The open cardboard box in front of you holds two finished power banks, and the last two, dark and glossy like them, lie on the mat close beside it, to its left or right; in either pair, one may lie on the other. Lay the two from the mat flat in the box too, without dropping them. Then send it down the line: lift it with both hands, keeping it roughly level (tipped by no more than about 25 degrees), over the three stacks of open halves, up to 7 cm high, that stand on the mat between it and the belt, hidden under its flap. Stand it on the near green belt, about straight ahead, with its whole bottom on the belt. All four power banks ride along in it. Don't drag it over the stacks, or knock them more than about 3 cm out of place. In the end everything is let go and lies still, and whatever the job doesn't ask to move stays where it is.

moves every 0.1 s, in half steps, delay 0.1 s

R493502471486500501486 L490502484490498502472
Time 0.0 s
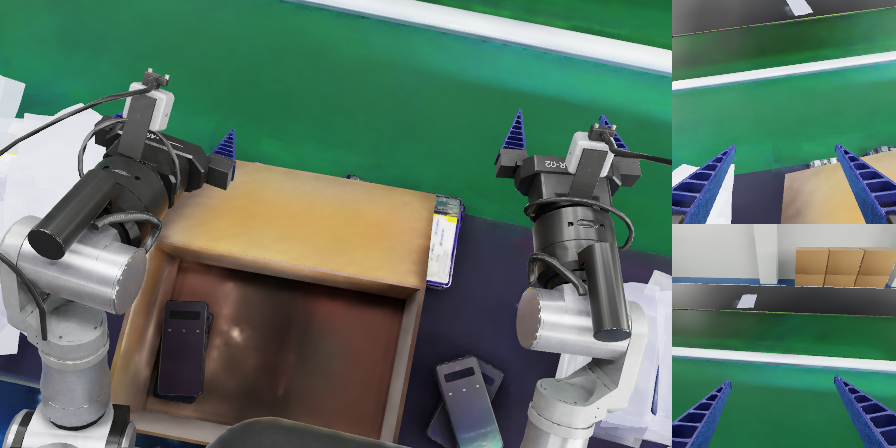C579 R574702328509528596600498491104e555696198 L456702329527559576594502465104e424697227

R486502442471498501486 L482502469482496504472
R489492455482498500493e541492484 L487492480491498504485e457488525
R491492455482498500500e556486485 L487492478489498505500e443484530
R483502438471496499500 L481500465483500506500
R486492458482498500500 L491494480490500502500
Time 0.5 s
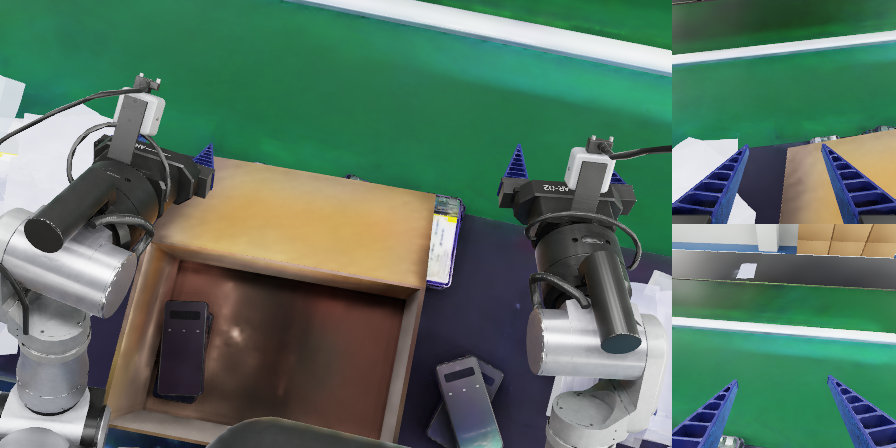C579 R571704315508548587600498492091e561694196 L452703321523570567595501468076e417695233

R486492458482498500500 L487494480488498503500e463482527
R486498440474498502500e542484511 L482496469483498506500e452474538
R490492459484498500500e539484507 L485494479489500507500
R488496458481498498500 L489496478489498505500
R479500439472498503500 L482498467482496504500e399432541
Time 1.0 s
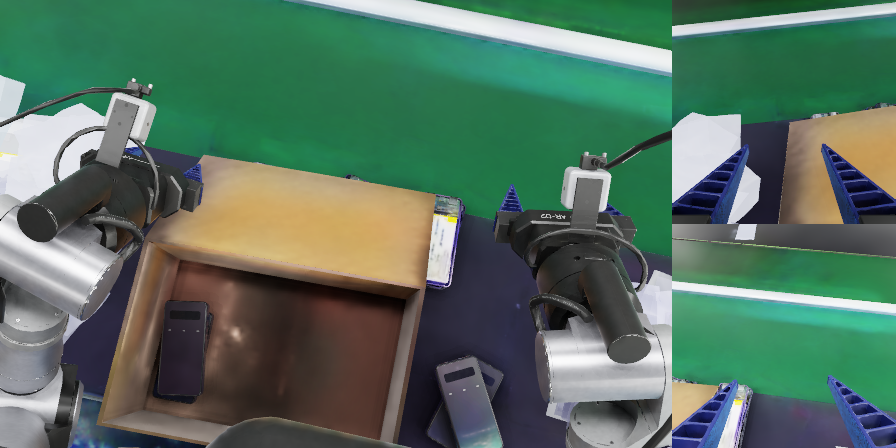C579 R568704302506565576600498494091e569691198 L448703315519579558595500470076e409690240

R486492460482498500500 L486498477489500507500
R493492461482498500500e540478519 L485498479489500507500
R486498440471498501500e557466523 L484500467482498504500e437434529
R492496457481498498500 L485498479489500505500e450444522
R488496458482496500500 L485500479487500507500
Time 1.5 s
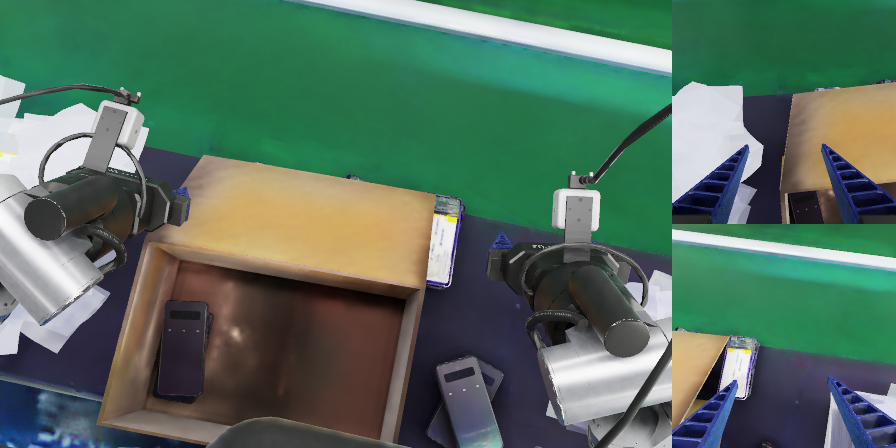C579 R564704288504581559600498496091e578685205 L444703307514587546596499472076e391675247

R483500438471496501500e620396513 L480502468481498507500
R496498458481496496500 L483502479487498505500
R492500459481496498500 L483502479487496505500e474458512
R483502436471498501500e553422522 L480504466481496505500e471448515
R492498459481498498500e543432518 L483502479487498505500
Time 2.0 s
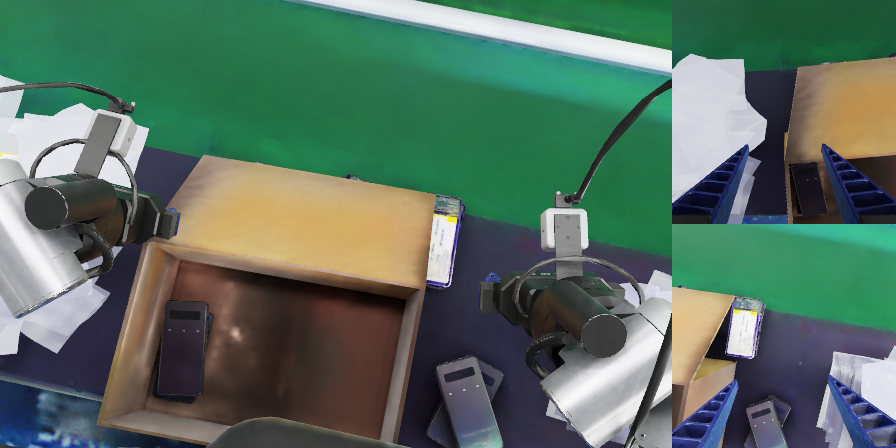C579 R560705274501592540600500498091e596669208 L440704300510594533597499474076e384665251

R492504459479496499500 L485502479487496505500
R485510438469498501500 L481504465481496505500e482460510
R493504463480500501500e520452516 L485502479487498505500e479454507
R495510462481498498500e515462513 L485502481487498505500
R490518441471496499500 L484504467481496505500
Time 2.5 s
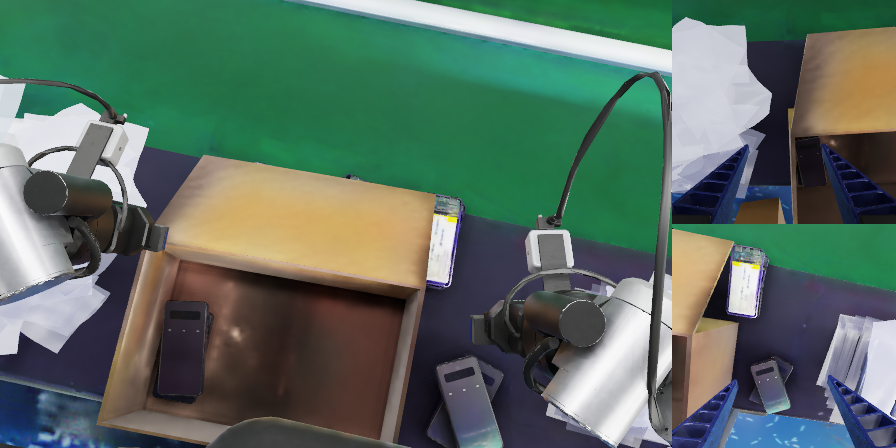C579 R557706262500598520600500500091e602656213 L436704293506598521597499476076e380656253

R492512459480496501500 L487502478487496505500e487462507
R492518465487494499500e510476500 L488502476491498504500e479452499
R488528447485488497500e512472497 L483504463488498503500
R487532435483486498500 L483508453488500503500
R488538439485486497500 L487506452488500503500e480460486
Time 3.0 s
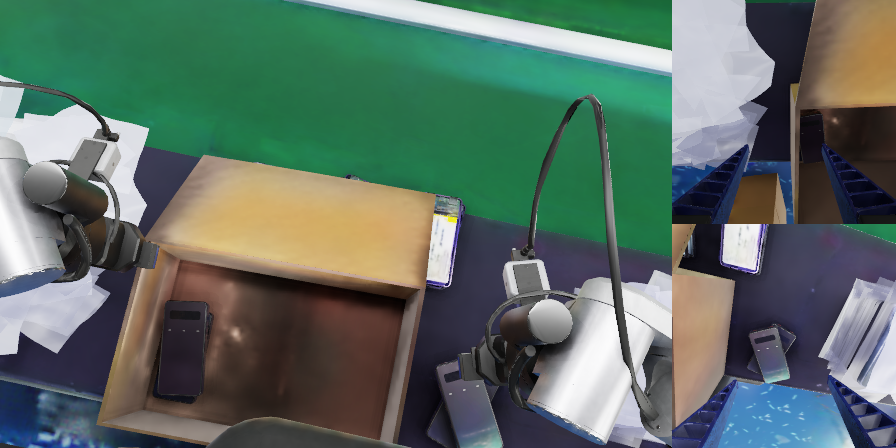C579 R555711249500600503600499507091e604651214 L433705284502600508598500479076e377648253

R488544441485486497500 L488506449486500503500e479450491
R487540446484488500500e501490506 L487508454489500505500
R492526465489492498500e507472511 L493506469492500502500
R500520473493494496500 L494504475494502501500e491462496
R495522472491492498500 L494502477494502501500e489448498
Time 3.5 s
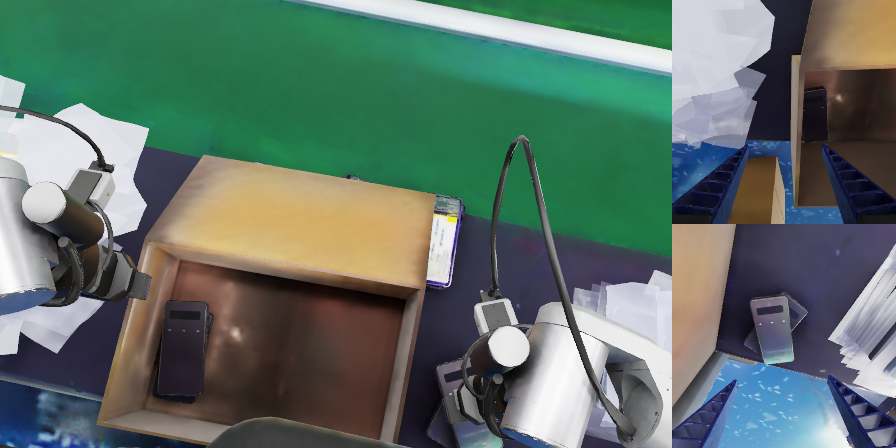C579 R552720237502600491599499517091e604651214 L430707274500600499598499480076e373642251

R494522473492494500500 L494504475493500504500
R495518479494496499500e503480512 L495502481
R496514482494496499500e506470517 L498502482496502501500e495470497
R503510487 L498502484e496466499
R502510489498498499500 L497500488
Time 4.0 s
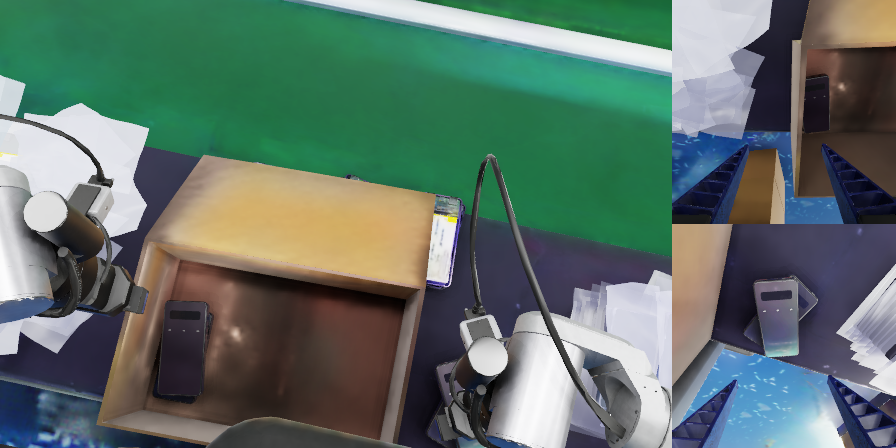C579 R551725231503599486598500522091e604650217 L429707270499600495598500480076e372633250

R500508490 L498500490496500501500
R498508490496496501500e501482514 L497502488
R497508488e502478516 L498502492e500484498
R503506493498498499500 L498502492e500482498
R501504496 L498500492
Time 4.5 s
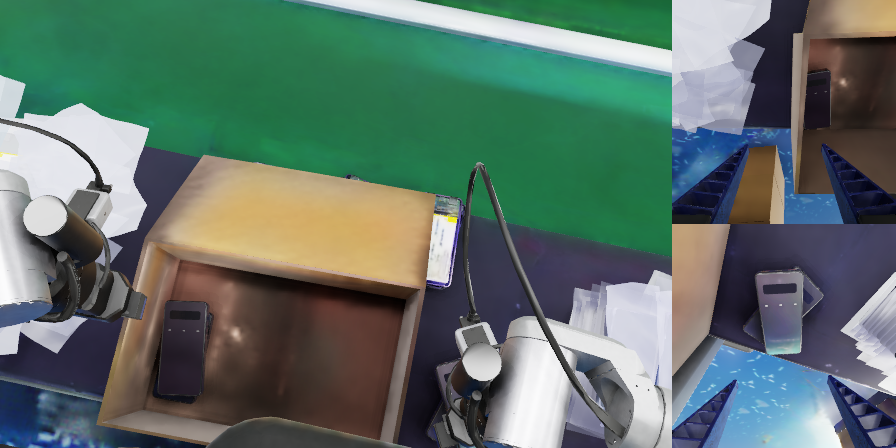C579 R550727229504599484597500524091e604648218 L429708268499600493598500481076e372630250

L501500496
L501500496
hold
hold
hold
hold
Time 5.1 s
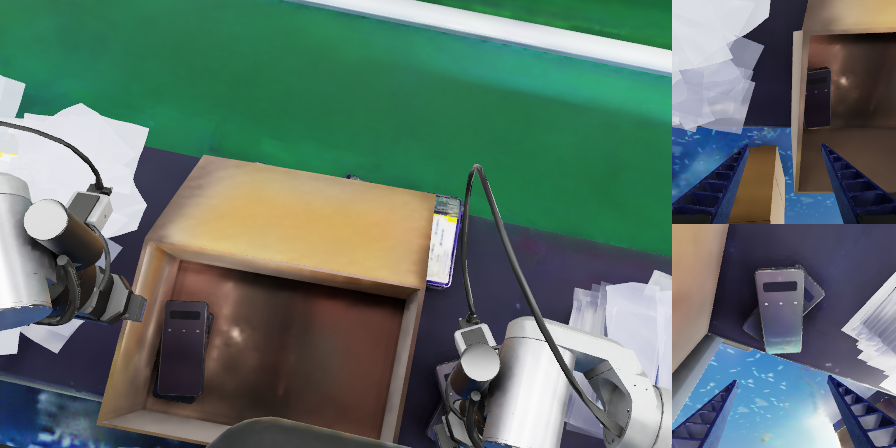C579 R550727228504598483597500524091e603648218 L429708267498600493598500480076e372629250

hold
R500530500
R500560498
R500568490
R500568492
R501570494498498499500
R501566494
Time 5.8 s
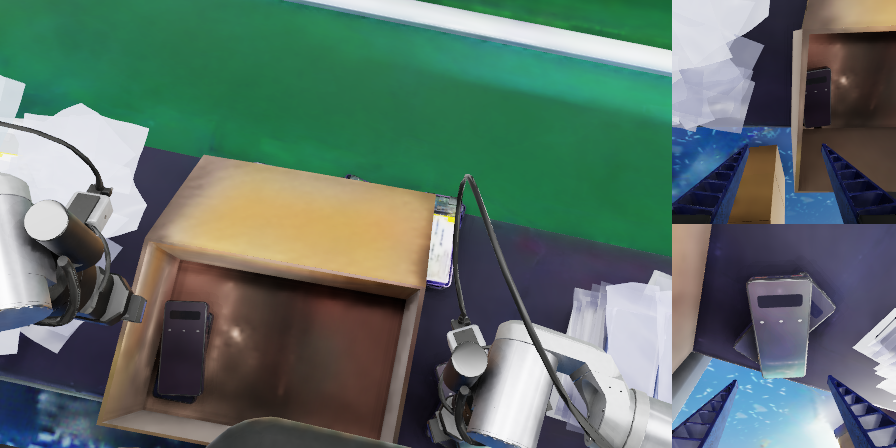C579 R550742229504599484597500525091e601655217 L429708267498600493598500480076e372629250

R501556494
R501550496
R499536496
R499524496
R500512498500500500461
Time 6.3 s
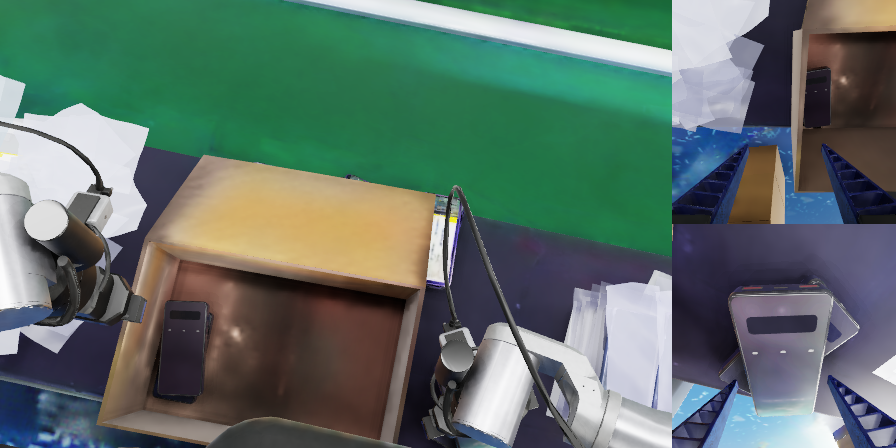C579 R550755228505598483597500526091e598661216 L429708267498600493598500480076e372629250

R500504498500500500461
R500500498500500500475
R498500499498500500487
R498500499498500500487
R498500499500500502487
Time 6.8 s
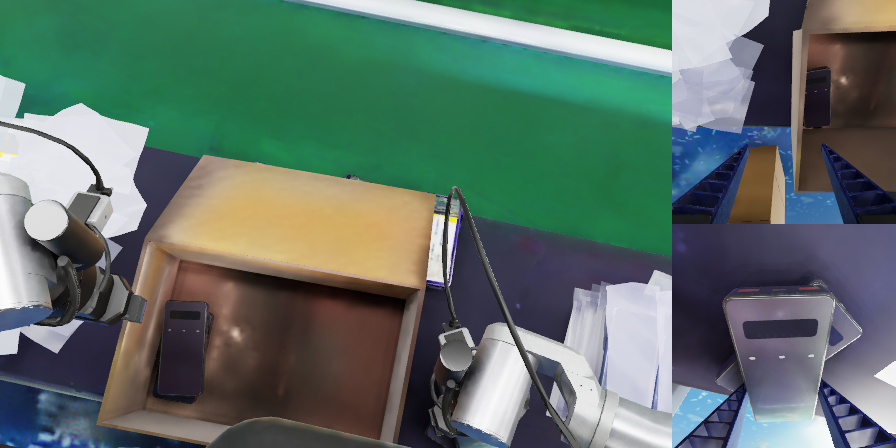C579 R551756228505598483597499526065e598662216 L429708267498600493598500480076e372629250

R498480499
R498458499
R499426504
R499404506
R498406511502508500490
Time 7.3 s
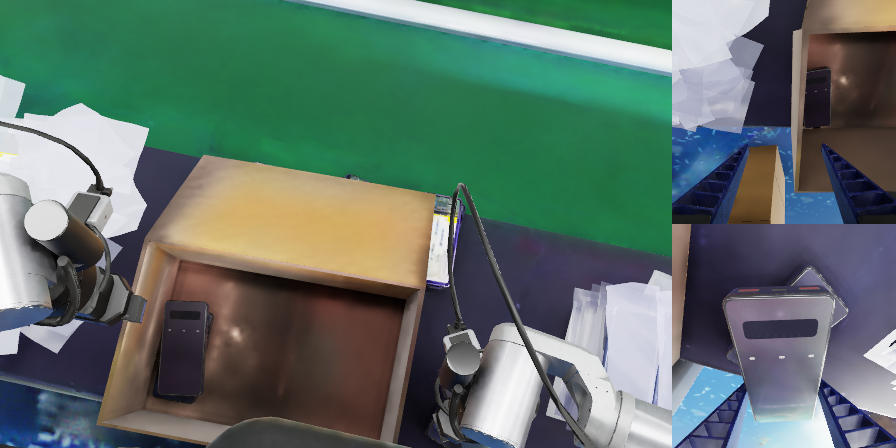C579 R551745227504598482597500525065e601657216 L429708267498600493598500480076e372629250

R499416513502516500490
R501426514502524500490
R502432516502532500490
R502434516504534499490
R502434516504532499490
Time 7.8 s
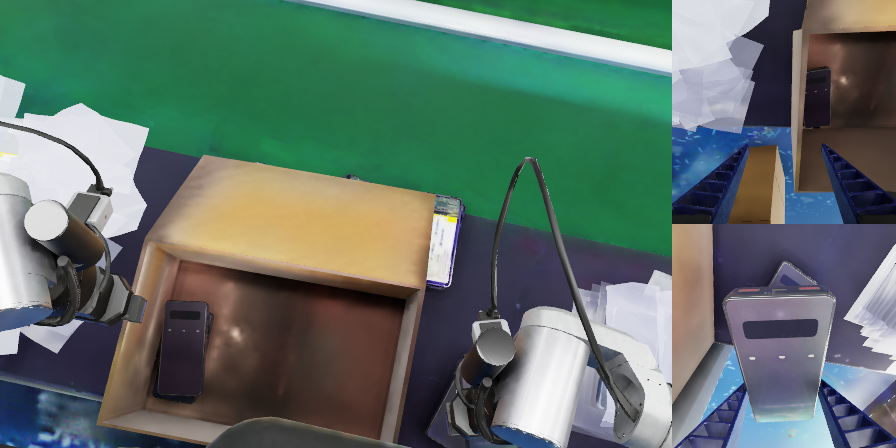C579 R551725229501598481600500503065e605645217 L429708267498600493598500480076e372629250

R501432514502532501490
R504432516502534501490e514436489
R503462514502518500490e507458496
R502490508
hold
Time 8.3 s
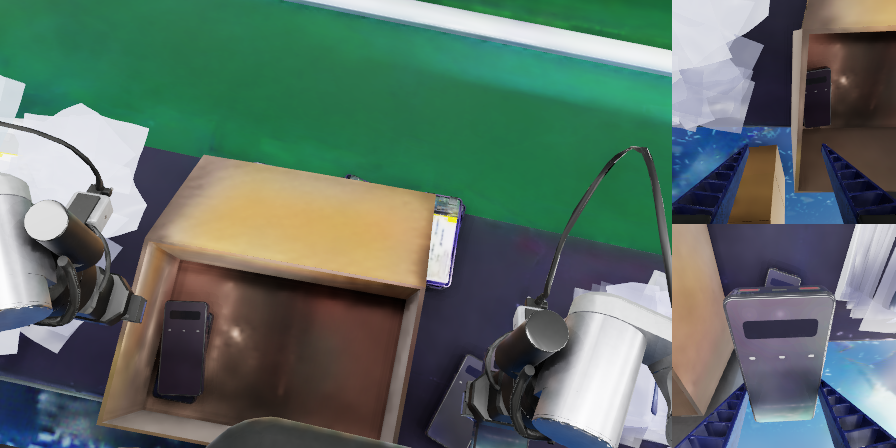C579 R551711232496598483598500480065e608634215 L429708267498600493598500480076e372629250

hold
hold
R471498507
R442498514
R430500519
R432500518
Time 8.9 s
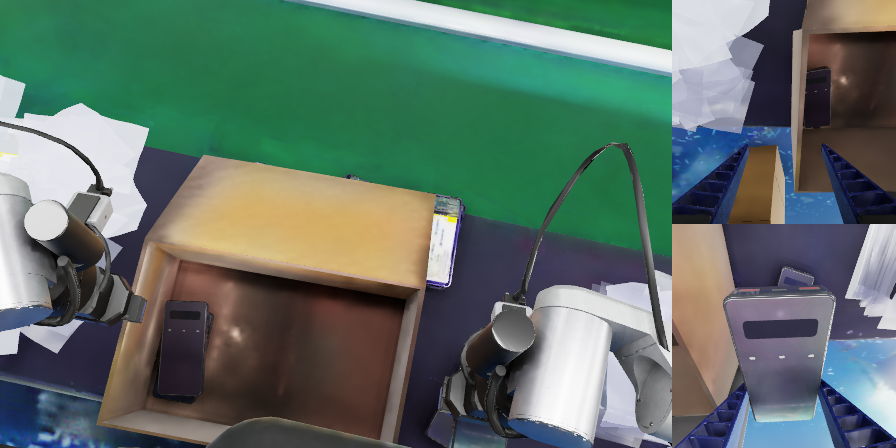C579 R543711233496598482598500479065e604639223 L429708267498600493598500480076e372629250

R432500518e454512575
R434500518e451500571
R434498518
R431498514
R433500514
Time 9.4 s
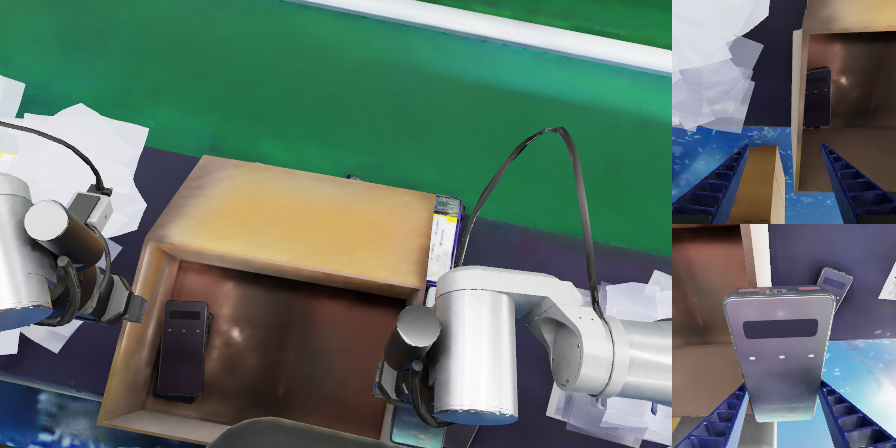C579 R525711238496598482598500480065e591644241 L429708267498600493598500480076e372629250

R433500514e439490556
R433500512e437482554
R433500512
R432500508
R431500510
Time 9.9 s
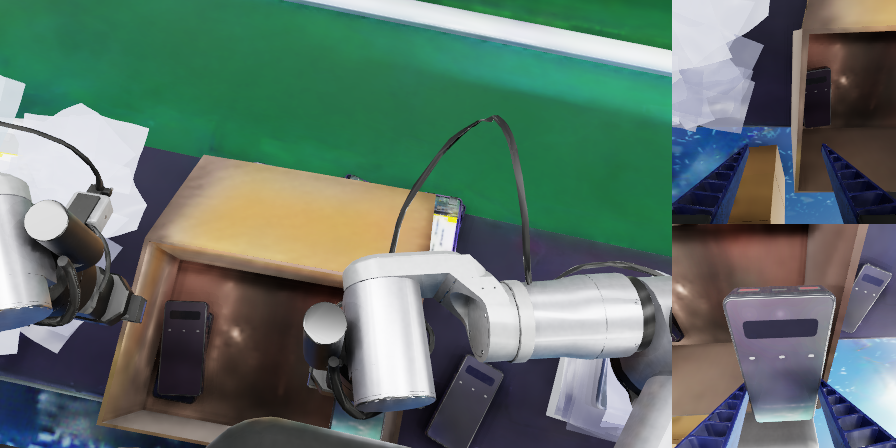C579 R507711240496598482598500480065e574644254 L429708267498600493598500480076e372629250

R432500510
R432500510e431484529
R431500510e430480525
R433500512
R438520507
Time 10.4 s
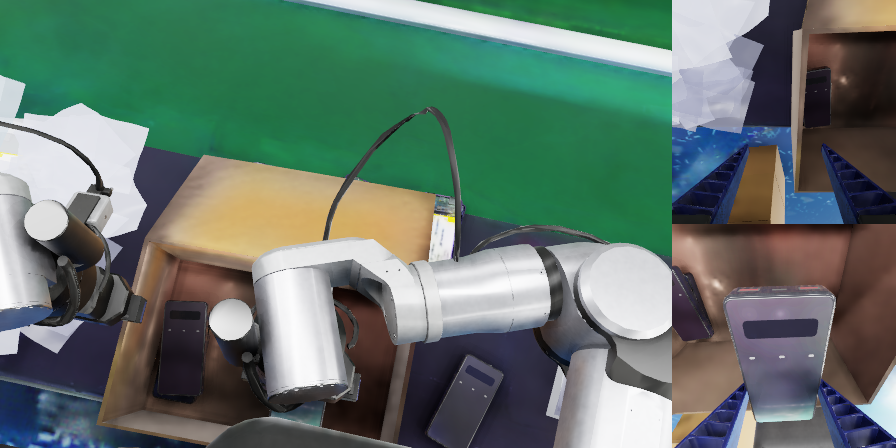C579 R488711242496598483598500480065e556643261 L429708267498600493598500480076e372629250

R443538503
R455540500
R476550495
R492566492
R499572488
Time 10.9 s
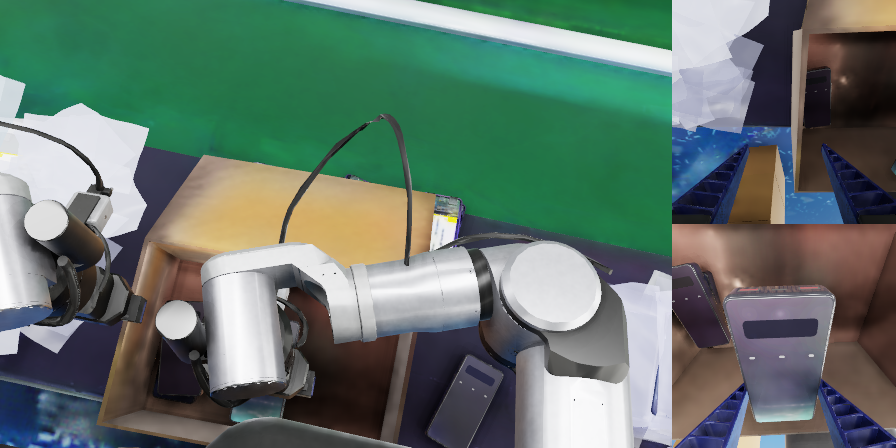C579 R477722243496598483598500480065e544648262 L429708267498600493598500480076e372629250

R500570490e494526491
R501570494e493526489
R501570498
R501570496
R501564498
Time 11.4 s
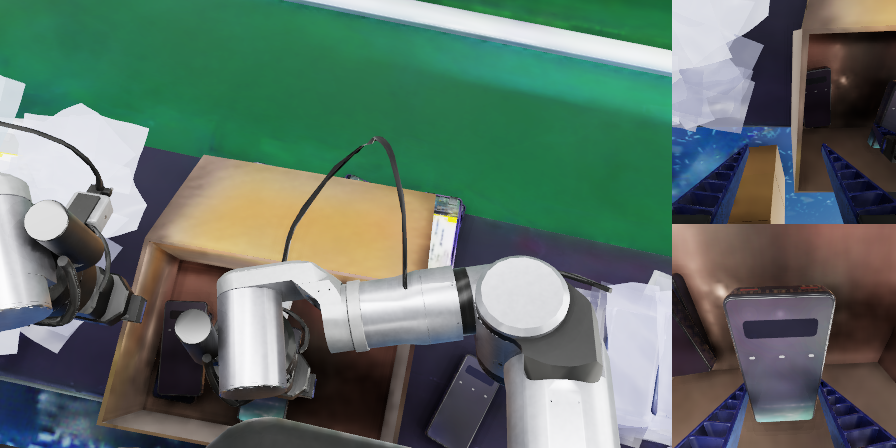C579 R477740241496598483598500480065e543656259 L429708267498600493598500480076e372629250

R501554498
R500544498
R500524498
R500520500
R498522500
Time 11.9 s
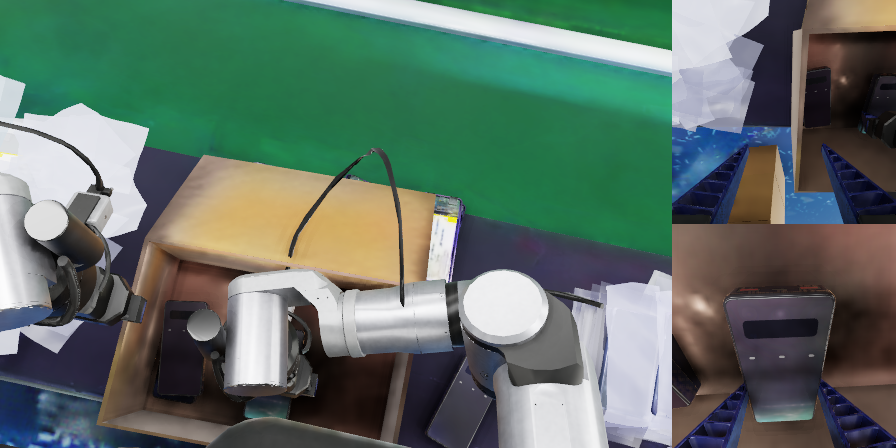C579 R477752241496598483598500480065e541661256 L429708267498600493598500480076e372629250

R500522498
R500518498
R500516498
R500510498
R498510499
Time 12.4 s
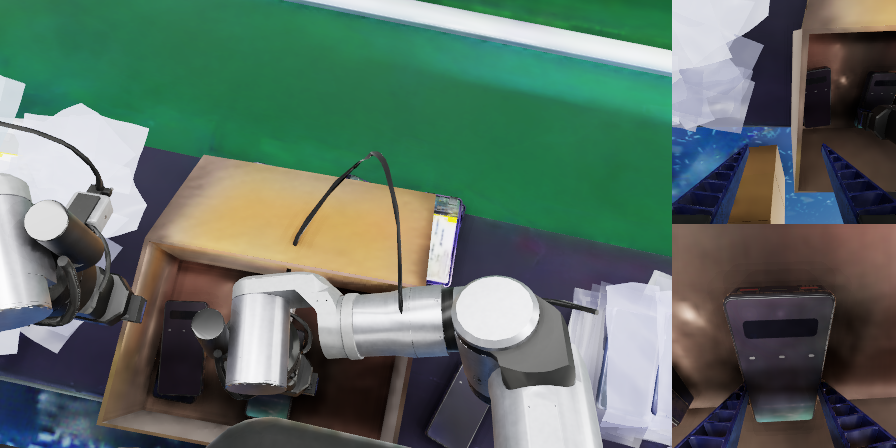C579 R477756241496598483598500480065e541664255 L429708267498600493598500480076e372629250

R498512500
R500514500e500518490
R500508500500500500514e502514491
R495500497500502500512
R496498499500500500508
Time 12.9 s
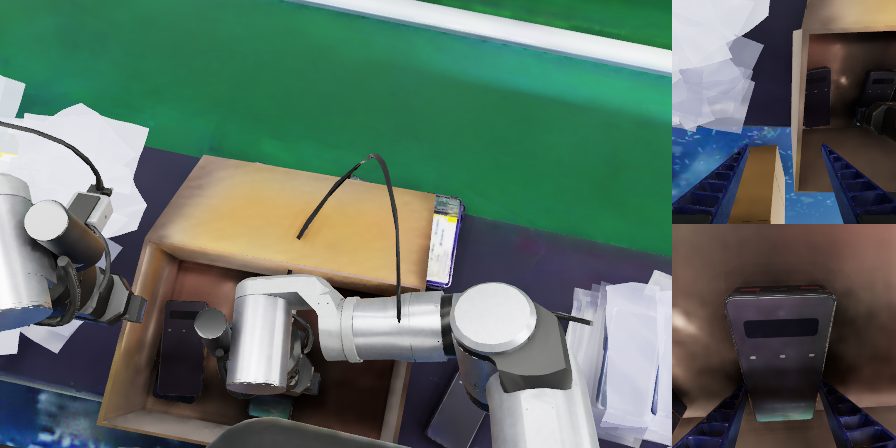C579 R477759241497598483598500480072e540666253 L429708267498600493598500480076e372629250

hold
hold
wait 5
R500476500
R500454500
R498424500
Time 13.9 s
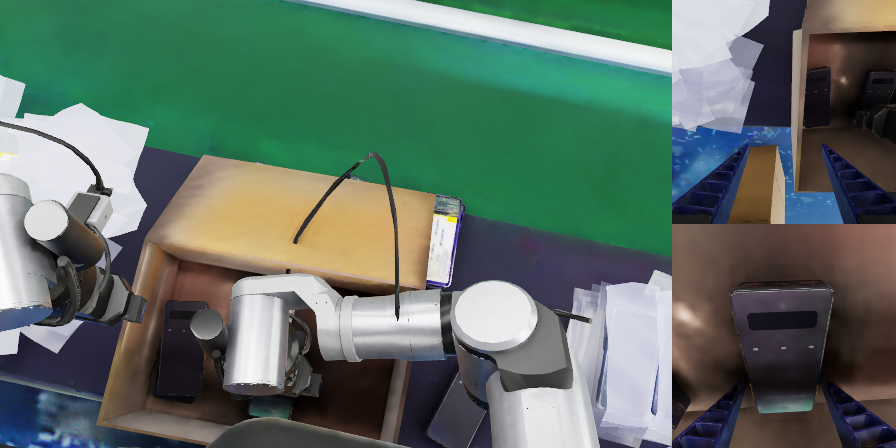C579 R477756241497598482598499480076e541664254 L429708267498600493598500480076e372629250

R500402500
R497394503
R499394504
R500394510e510460516
R500396516e508456517
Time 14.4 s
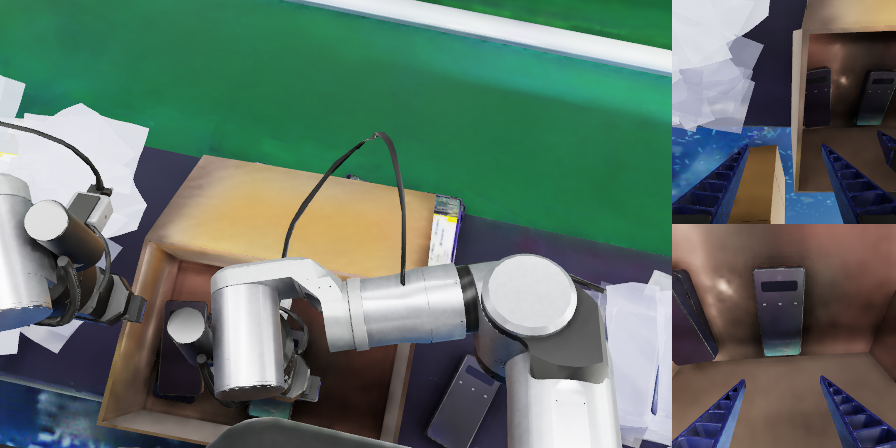C579 R478730241497598482598499480076e544653260 L429708267498600493598500480076e372629250

R518404514500500502514
R536410514502500501514
R554448504502502501508
R565484495e568474494
R571500489e569480490
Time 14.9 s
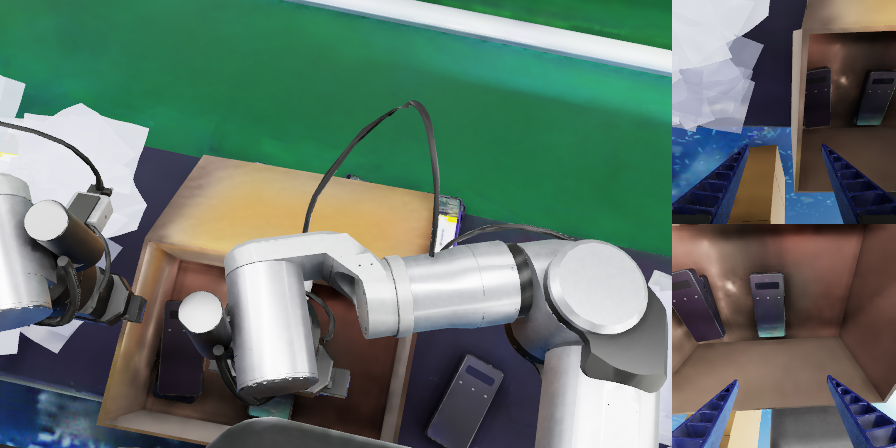C579 R486710244496598483598500479090e553644262 L429708267498600493598500480076e372629250

R571502489
R571504487
R571504487
R569502488
R569500488
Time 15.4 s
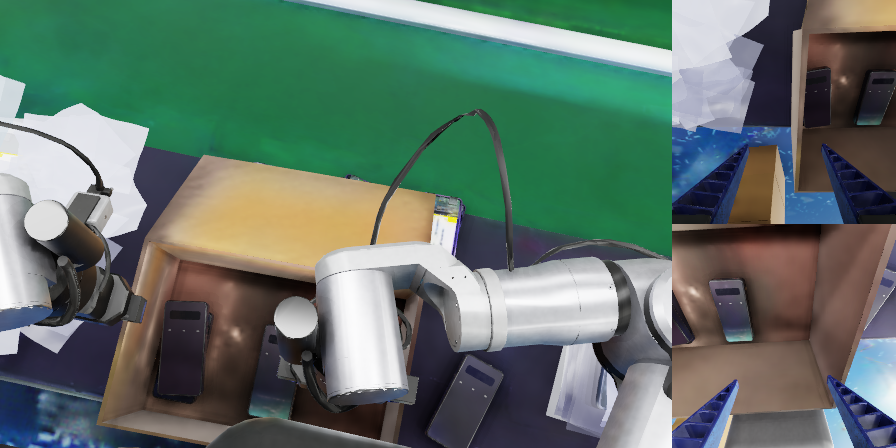C579 R505711242496598483598500479090e572641256 L429708267498600493598500480076e372629250

R569502488
R569502486500504500500
R568500484500508500500
R564500483500508500500
R563502481500516500500
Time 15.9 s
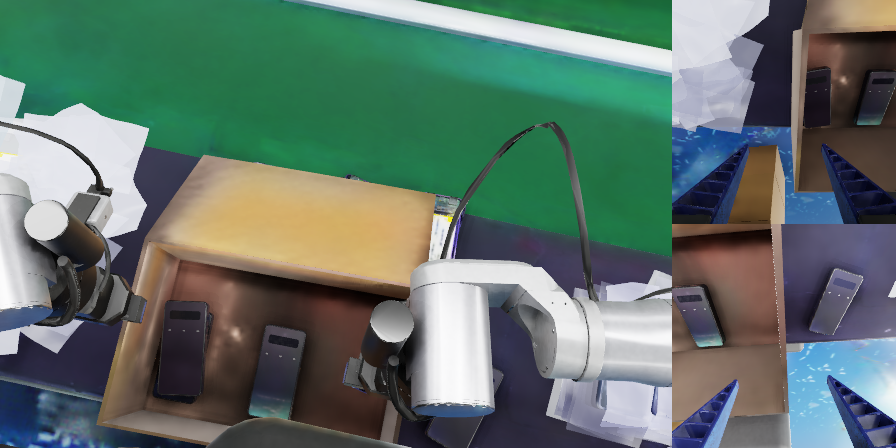C579 R523711239496599483597500476090e590637244 L429708267498600493598500480076e372629250

R565500478500524500500
R559500480500522500500
R556504476498522500500
R562510475498528500500
R547508481500522500500
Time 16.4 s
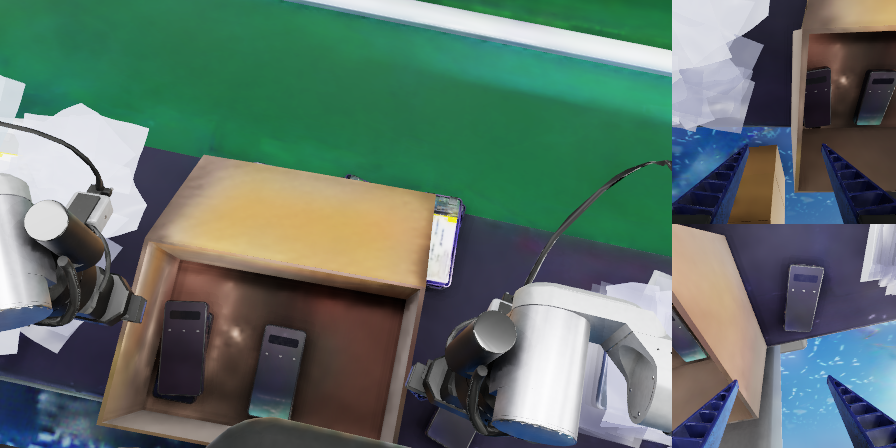C579 R539712234492598484590500456090e603631226 L429708267498600493598500480076e372629250

R527532483500510500500
R519556483500504500500
R519558477498506500500
R510548483
R503540487
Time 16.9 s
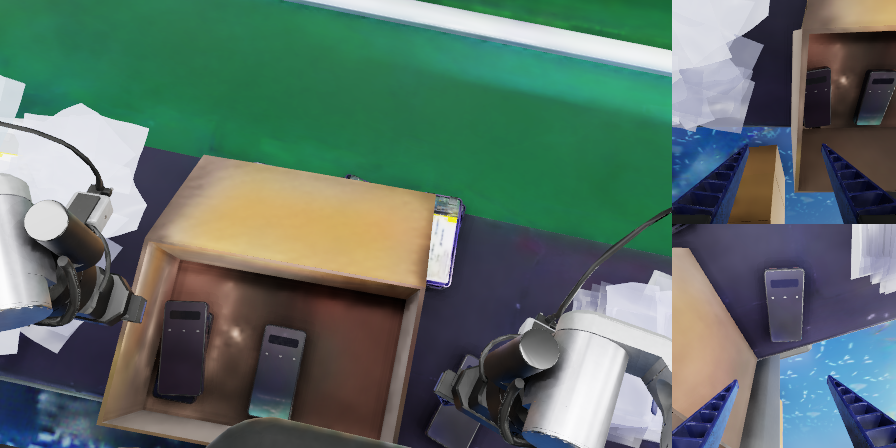C579 R546722231491599486586501449090e608631215 L429708267498600493598500480076e372629250

R498532490
R498526490
R498522492
R501518494
R501516496
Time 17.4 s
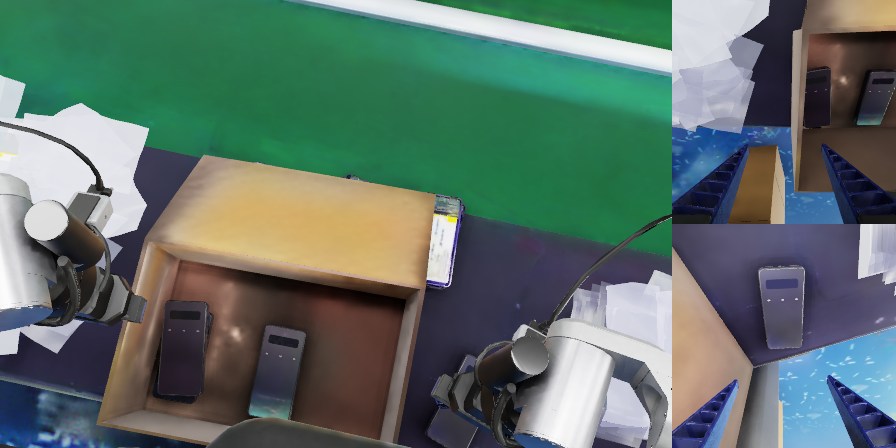C579 R546729230491599486586501449090e607636215 L429708267498600493598500480076e372629250

R499516494e497520497
R499516494e497520497
R499514496
R500508498
R501504496
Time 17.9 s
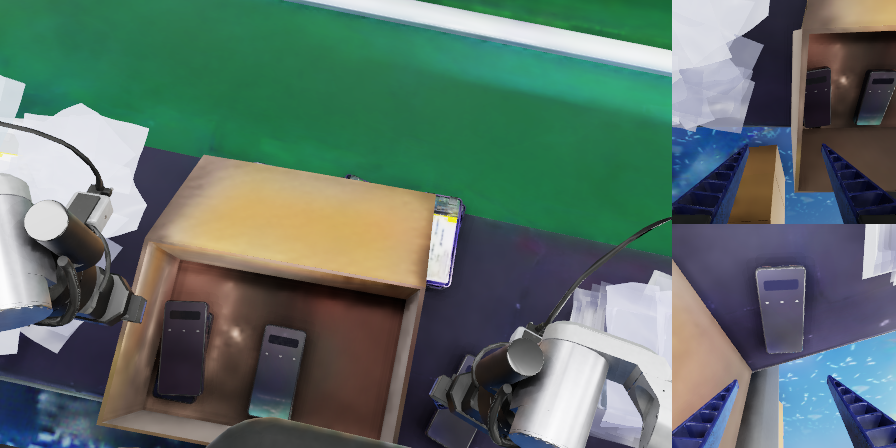C579 R546733229491599486586501448090e607639214 L429708267498600493598500480076e372629250

hold
hold
R501532498
R502562500
R501566496496498499500
R503566495
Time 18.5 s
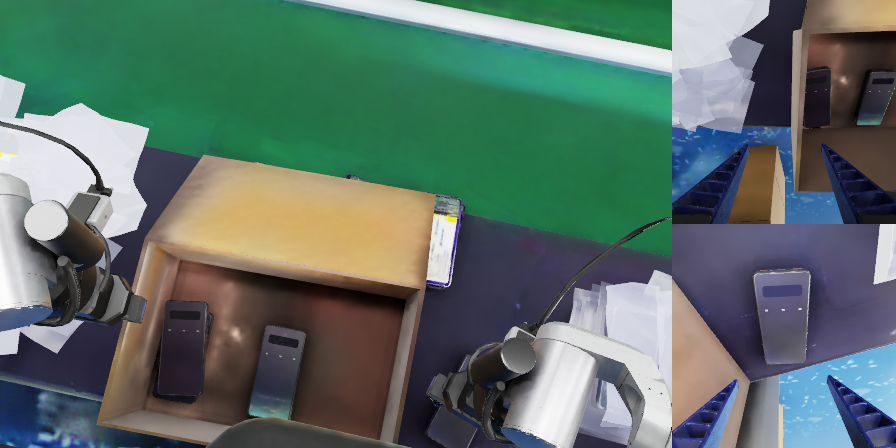C579 R546741229491599486586500449090e606644215 L429708267498600493598500480076e372629250

R501570498
R503562495
R503552495
R501548498
R501536496
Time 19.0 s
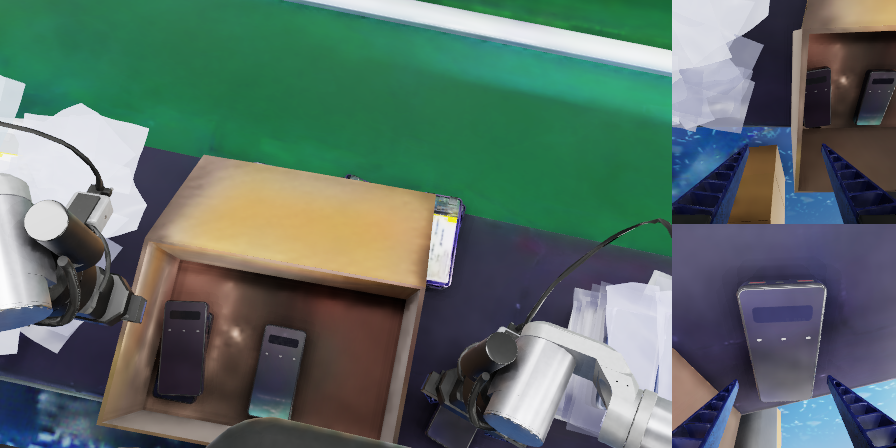C579 R546756230491598485586500449090e603653216 L429708267498600493598500480076e372629250

R501524496e493520489
R501512498500500500461e498514490
R498504500500500502461
R500500502502500500476
R500500502502500500487
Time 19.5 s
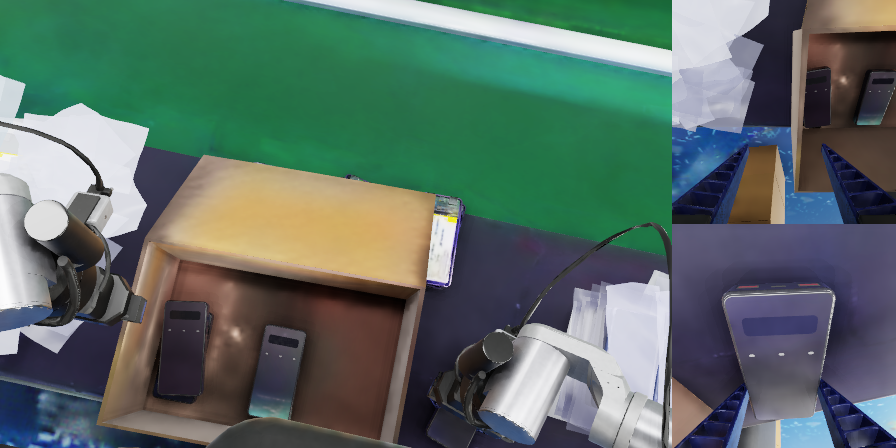C579 R547760229491598484586500449065e601657215 L429708267498600493598500480076e372629250

R499500502500500500487
R499500502500500500487
R500478502
R500456502
R498420500
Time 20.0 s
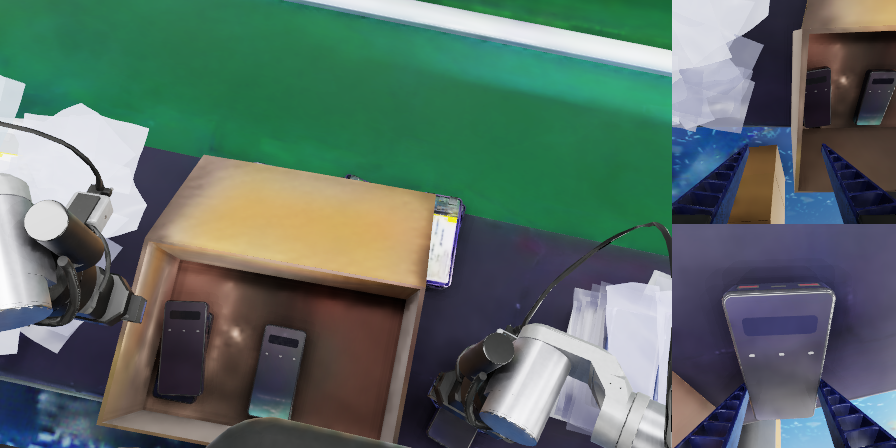C579 R547758229492598485586499449065e602654215 L429708267498600493598500480076e372629250

R496396501
R497388507502492501490
R498390509502488501490
R501394512502476500490
R501398514502464500490e502460518
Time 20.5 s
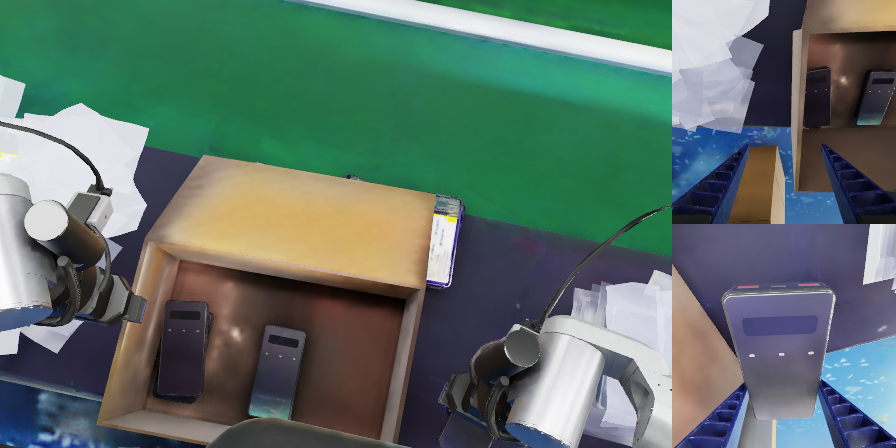C579 R547731229492598484589500455065e607640215 L429708267498600493598500480076e372629250

R502400518502462501490e498464519
R502400518502464501490
R503442514502480500490
R502484508502494500490
hold
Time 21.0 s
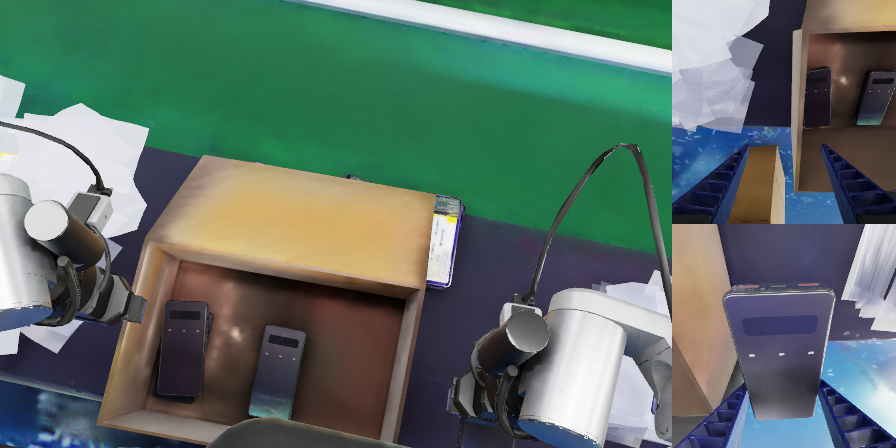C579 R547711233496598483598501480065e606632220 L429708267498600493598500480076e372629250

hold
hold
R470498505
R442498514
R430500517
R457500510
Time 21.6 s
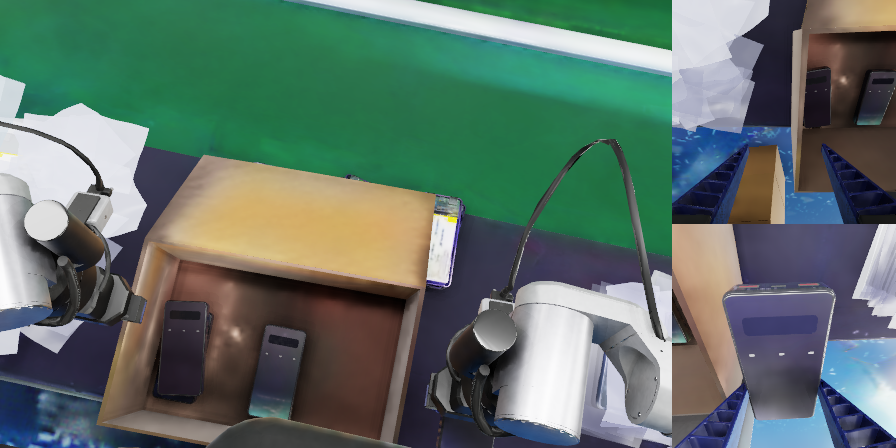C579 R539711234496598483598500479065e602636227 L429708267498600493598500480076e372629250

R457500510
R442502514
R429502515
R457500508e461496544
R458500504e461490542
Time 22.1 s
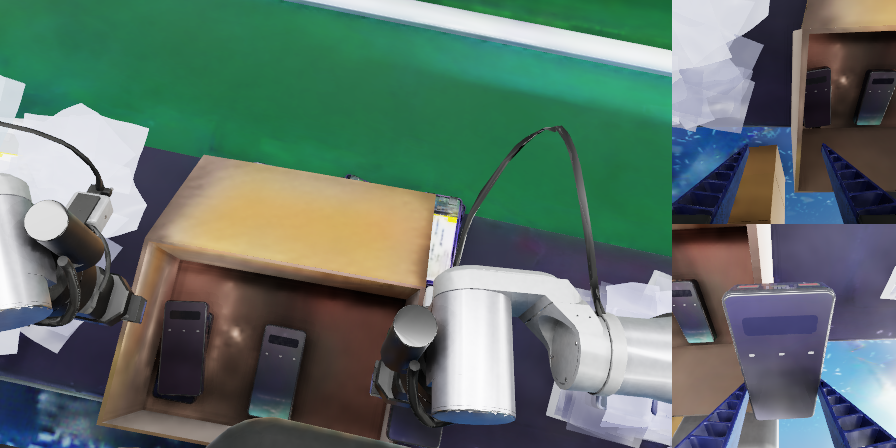C579 R525711238496598483598501480065e591642242 L429708267498600493598500480076e372629250

R443500503
R429500503
R456502504
R457510502
R444520497e440506535
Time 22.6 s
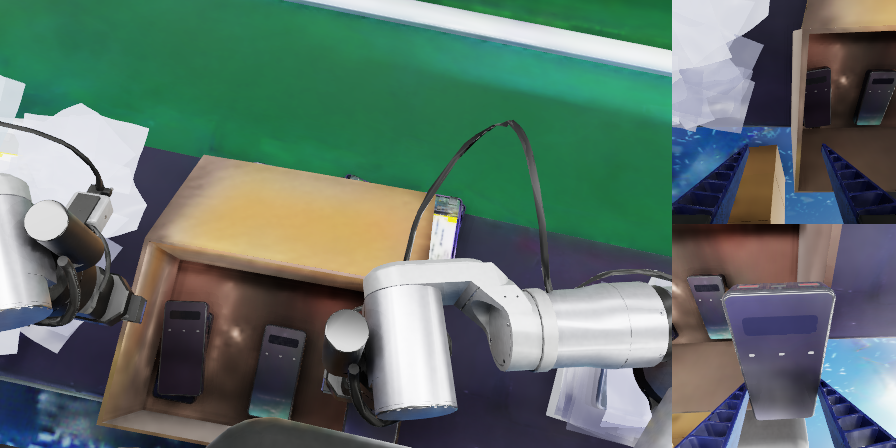C579 R511711239496598483598501480065e579643252 L429708267498600493598500480076e372629250

R433522493e430508535
R465514498
R487534497
R495560495
R492570485
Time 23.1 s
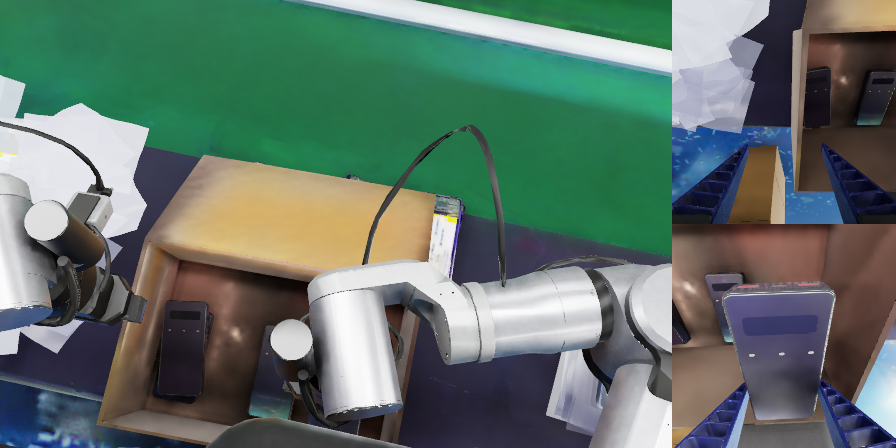C579 R501718239496599484598501480065e569646256 L429708267498600493598500480076e372629250

R495546489
R500546490
R499562494
R502572489
R500546492
